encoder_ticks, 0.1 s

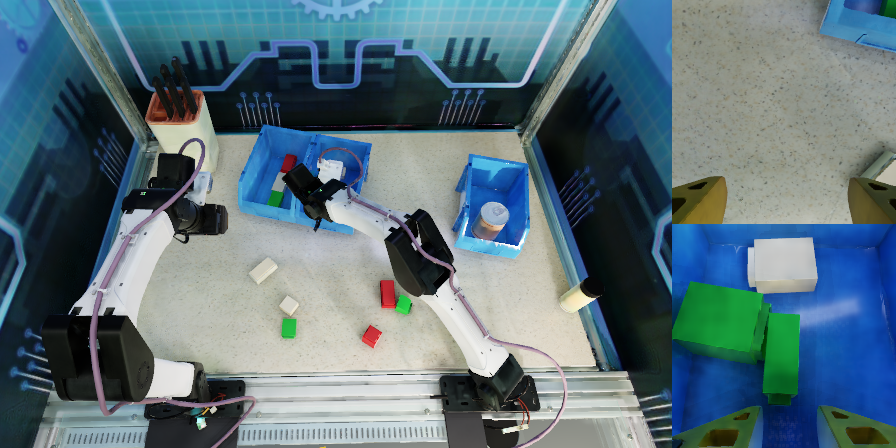R joints 43 147 122 -38 36 46, 496 19 38, 67 -18 -72, -23 -97 3, 27. L joints -2 82 68 -51 -1 -2, 336 294 169, 42 0 -91, 0 -100 0, 53. Camera -118 22 918, 51 -2 -86, -2 -100 1
2541,3715,3437,1617,2461,2570,27,2022,2978,2827,1468,2042,2021,53

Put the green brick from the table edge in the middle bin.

2563,3628,3463,1483,2448,2592,27,2022,2978,2827,1468,2042,2021,54
